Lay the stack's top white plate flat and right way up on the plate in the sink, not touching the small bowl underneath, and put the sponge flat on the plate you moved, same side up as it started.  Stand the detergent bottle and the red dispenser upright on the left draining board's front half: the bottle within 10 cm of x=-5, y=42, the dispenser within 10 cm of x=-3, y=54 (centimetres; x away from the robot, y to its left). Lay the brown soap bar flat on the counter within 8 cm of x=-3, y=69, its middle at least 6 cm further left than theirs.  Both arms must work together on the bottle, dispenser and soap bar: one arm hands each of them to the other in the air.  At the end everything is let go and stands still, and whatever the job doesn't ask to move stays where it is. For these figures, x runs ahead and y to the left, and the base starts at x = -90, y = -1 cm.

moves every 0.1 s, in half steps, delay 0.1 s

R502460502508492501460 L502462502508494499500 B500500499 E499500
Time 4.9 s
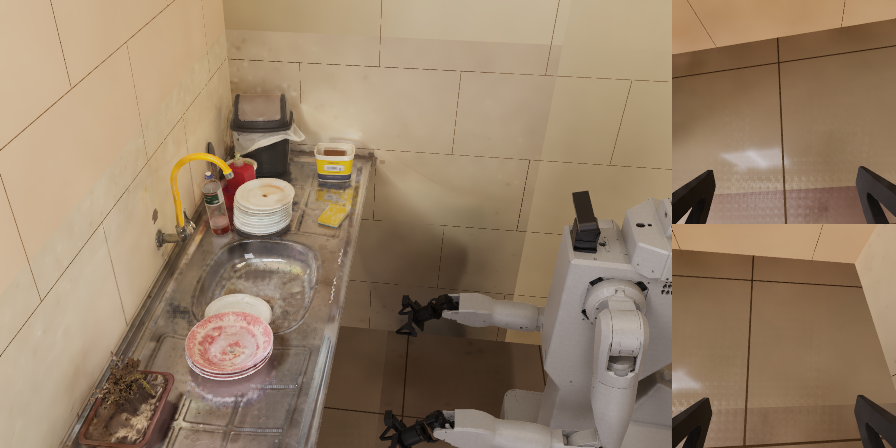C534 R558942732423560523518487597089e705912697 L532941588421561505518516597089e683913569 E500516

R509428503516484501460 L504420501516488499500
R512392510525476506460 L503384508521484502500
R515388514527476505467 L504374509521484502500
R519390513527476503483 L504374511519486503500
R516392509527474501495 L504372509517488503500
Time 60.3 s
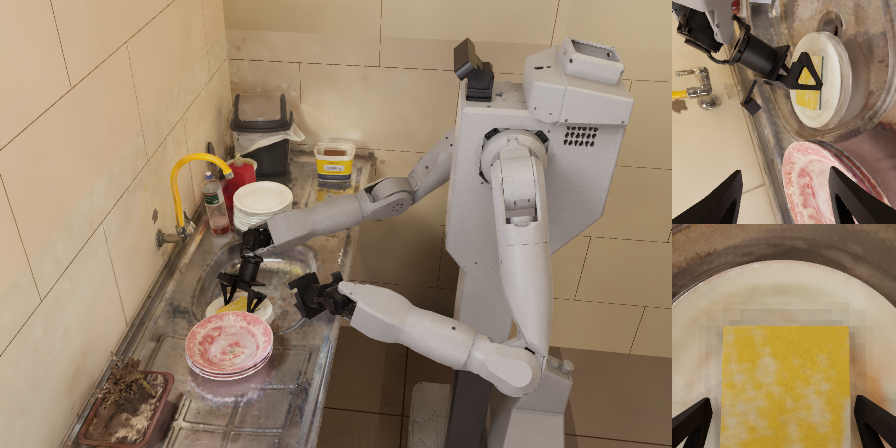C534 R425836630473584453421509561088e543775687 L470788593442550564534586463054e602790531 E500544

R508440515
R507416521
R507412523
R506446517
R503480506
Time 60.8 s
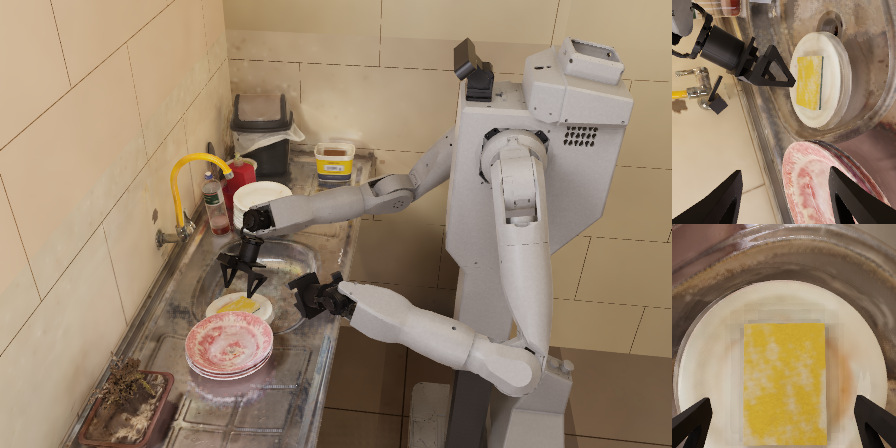C534 R426820635472584453422509562088e544776693 L470788593442550564534586463054e602790531 E500544

hold
R505504495
R505504495
R505504495
R503502495
hold
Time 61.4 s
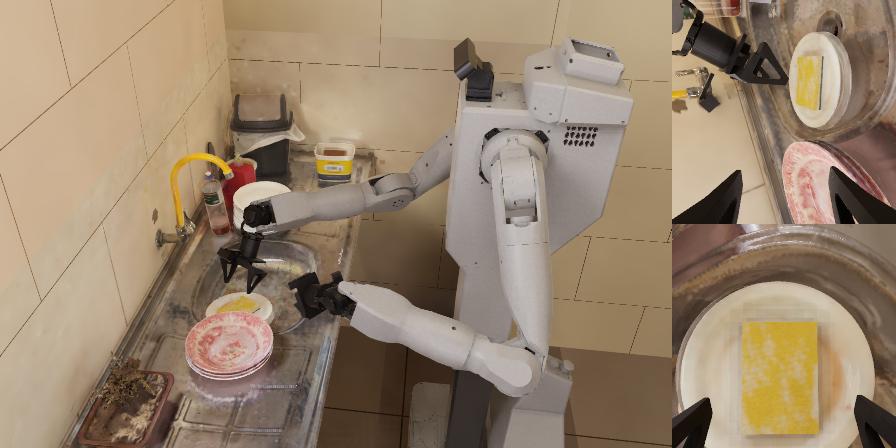C534 R426818636472584453422508562088e545776695 L470788593442550564534586463054e602790531 E500544

hold
hold
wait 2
R512486516502498500500
R526476531504498499500
R535468548506498501500
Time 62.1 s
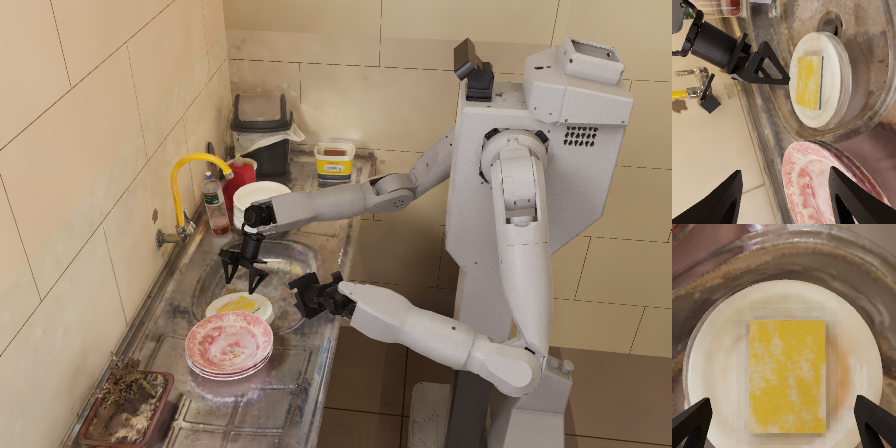C534 R428817635473584453421509560088e546777696 L470788593442550564534586463054e602790531 E500544

R537472562506498501500
R537472568506498499500
R537470564506498499500
R539472549504498499500
R547472532502494500500
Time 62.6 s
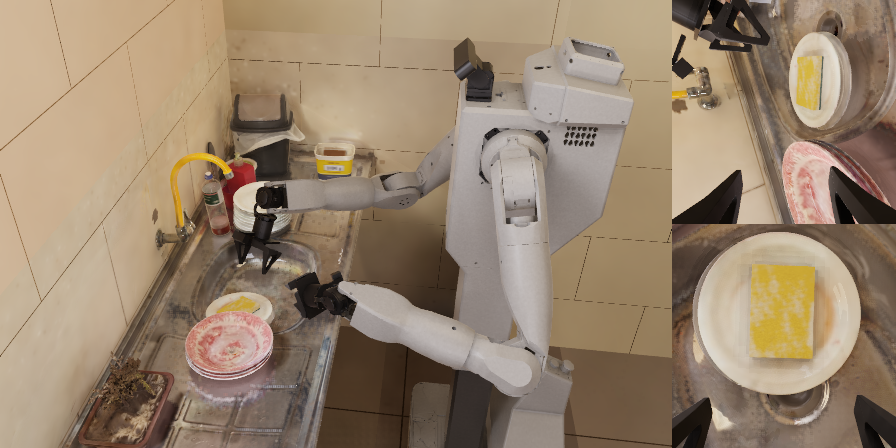C534 R438809652475587458420505559088e553783706 L470788593442550564534586463054e602790531 E500544

R545470534504494499500
R541466547504496499500e530518510
R536466558504500499500
R540468553506498499500
R540468553506496499500
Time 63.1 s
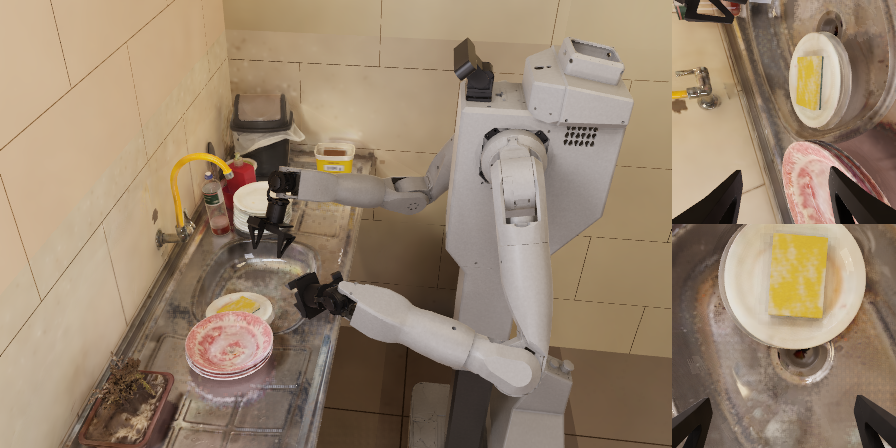C534 R448802659478588459417505556088e559787708 L470788593442550564534586463054e602790531 E500544

R539468551504496501500
R538468555506498501500
R538472559508498499500
R534470558506496499500
R535470562506496499500
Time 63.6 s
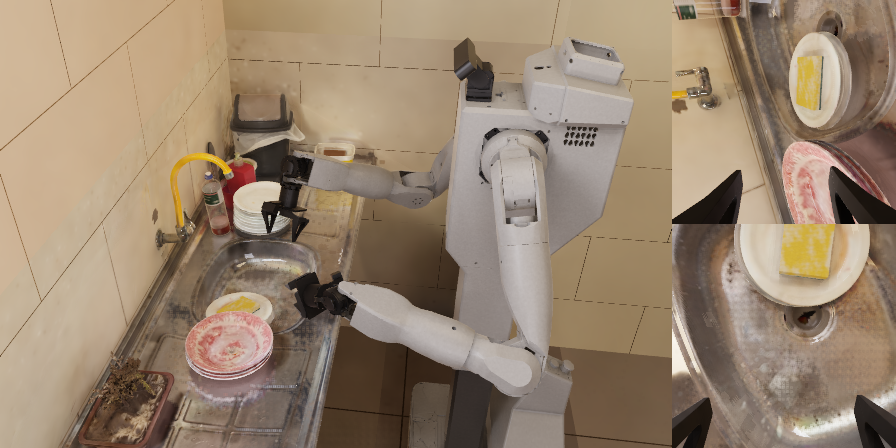C534 R458795669481590462415504552088e564788719 L470788593442550564534586463054e602790531 E500544

R532472568508496501500
R530476569508496501500
R528478573510494499500
R526478571510494499500
R520472576510496501500
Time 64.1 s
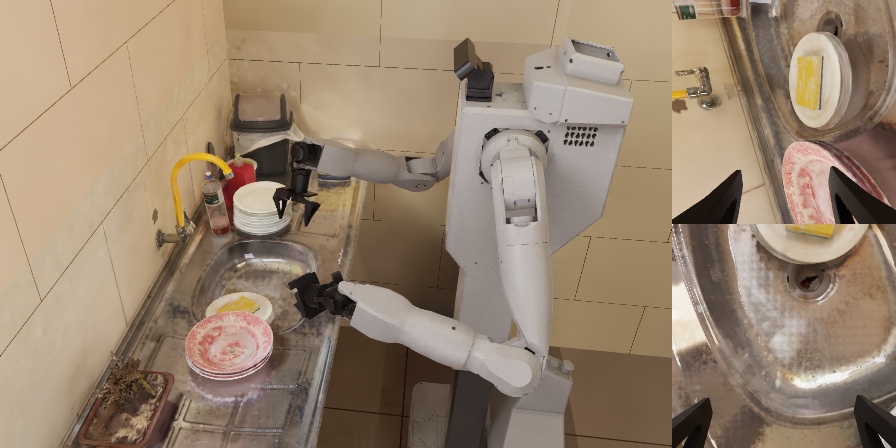C534 R466791683484593466412503547088e568783736 L470788593442550564534586463054e602790531 E500544

R519476576510496501500
R517482576510494499500
R517484576510492499500e515446581
R514486575510492501500e517446578
R511484581512494500500
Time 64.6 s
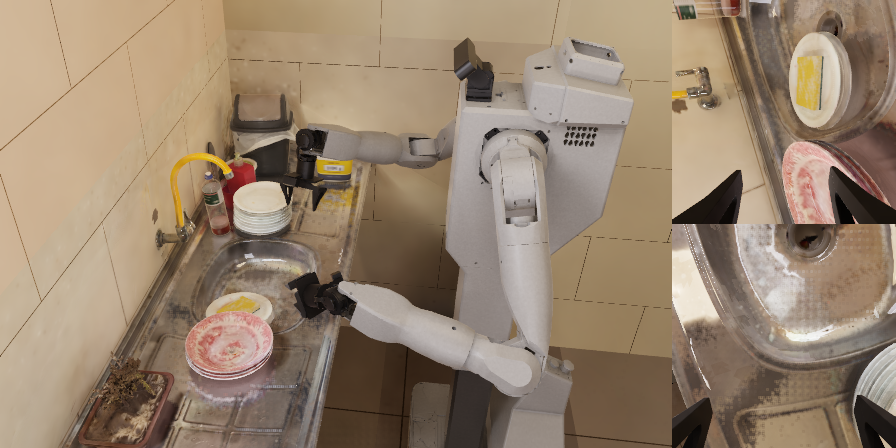C534 R472788699488595471409502542088e571773755 L470788593442550564534586463054e602790531 E500544

R511486581512494500500
R512486575510492499500e519444564
R514490573508492499500e519436568
R510484585512494500500
R508480588512494500500
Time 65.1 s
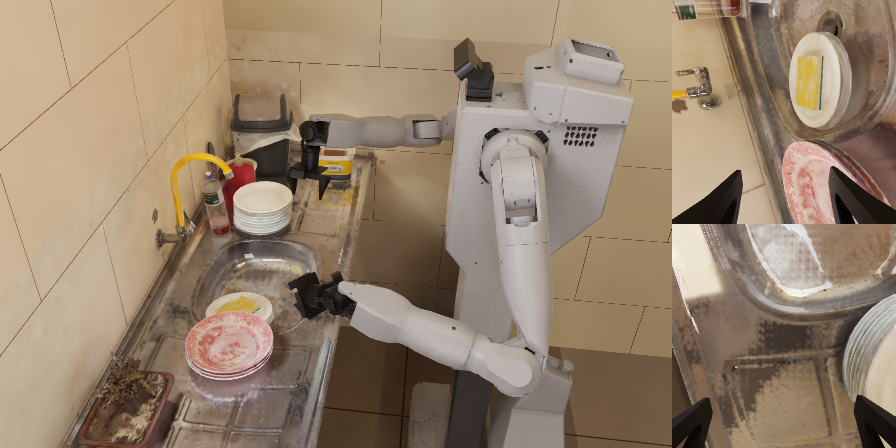C534 R475787716492597478406500535088e576762769 L470788593442550564534586463054e602790531 E500544

R511484577510494499500
R512488571508494499500e521438552
R514490571508492499500e522428556
R512482589512494500500
R507476592512496500500
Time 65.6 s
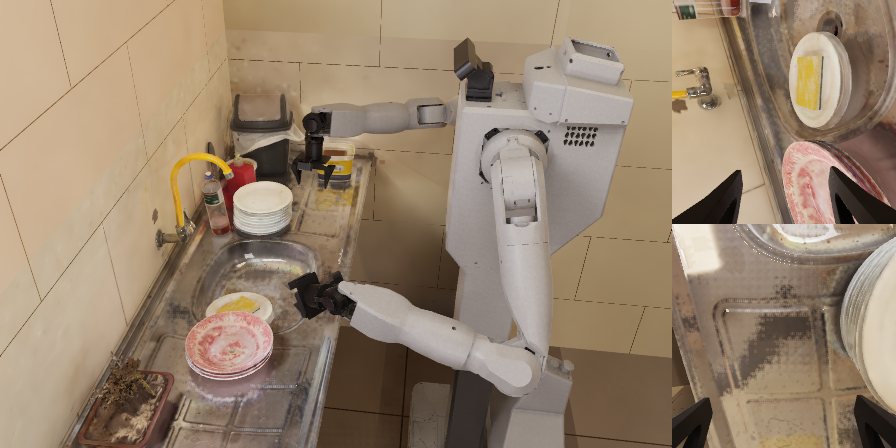C534 R479787732495599485404499528088e581751779 L470788593442550564534586463054e602790531 E500544

R509482580510494501500
R512488573508494499500e523444535
R514492571508494499500e523438537
R513484583510494499500
R508474586510496503500
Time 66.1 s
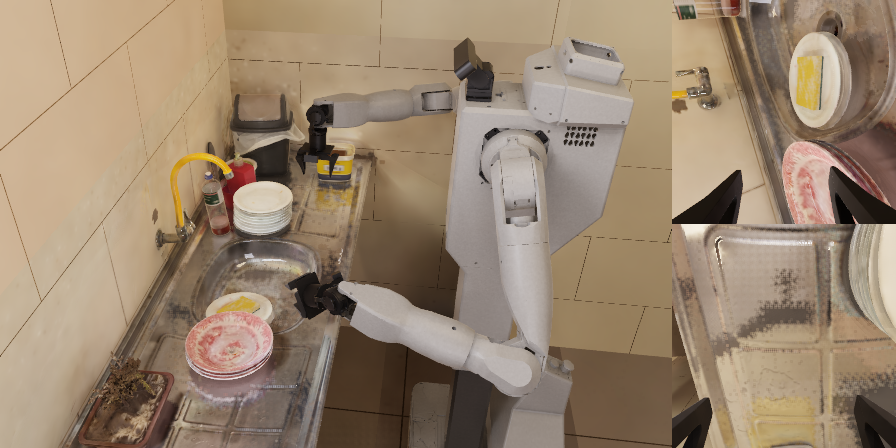C534 R483786749498600493402500521088e586741787 L470788593442550564534586463054e602790531 E500544

R511480577508496501500
R514490571506496499500
R514492573506496499500e525456523
R516494573506496499500e525454523
R515486579508496501500
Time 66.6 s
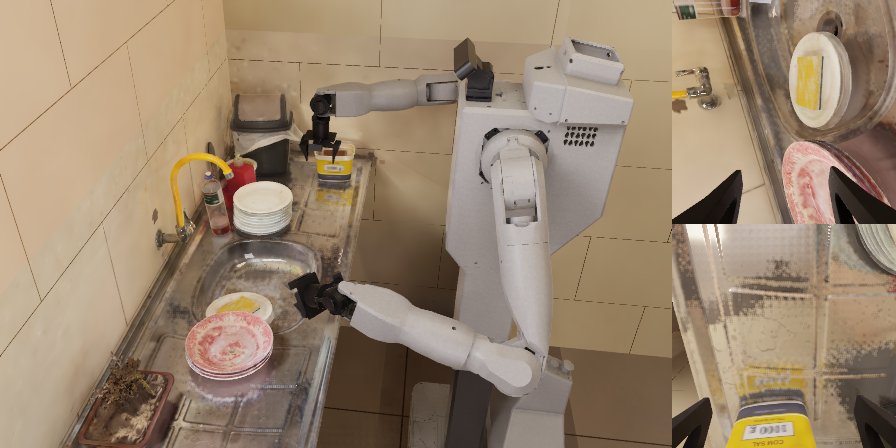C534 R486785767499600499401499516088e592734792 L470788593442550564534586463054e602790531 E500544

R507476580506496503500
R514486575506496501500
R516492573506498499500
R516494573504498499500
R516494573504498499500
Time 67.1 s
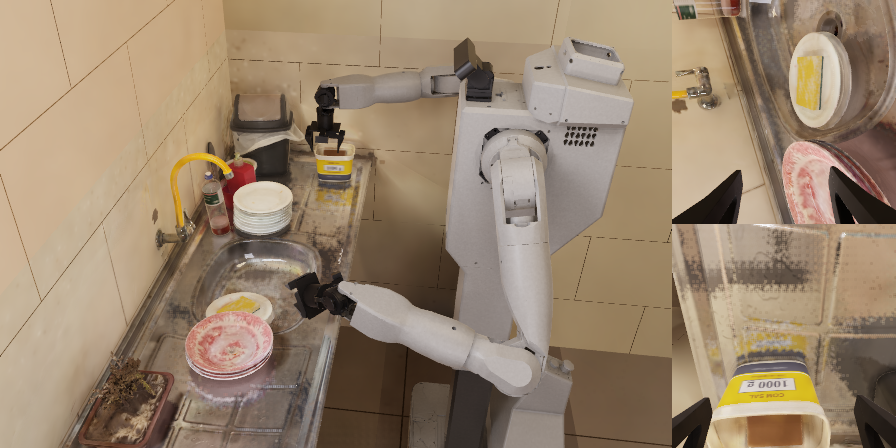C534 R489783786500600504401499511088e598728795 L470788593442550564534586463054e602790531 E500544

R518494572506498501500
R518494572506496501500
R520496572
R518498574504498499500
R518500572506498499500
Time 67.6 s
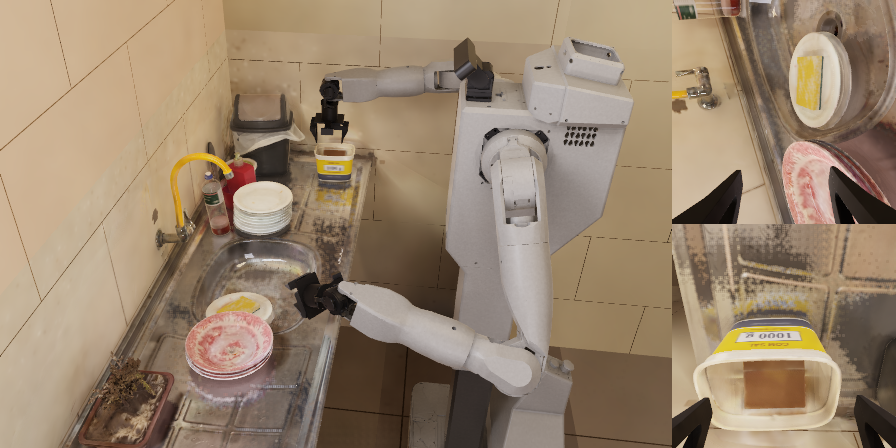C534 R493783802499600508400499508088e602724797 L470788593442550564534586463054e602790531 E500544

R515512567504498499500
R514522561504498499500
R511518539e505488503
R509524523e502492502
R500522516
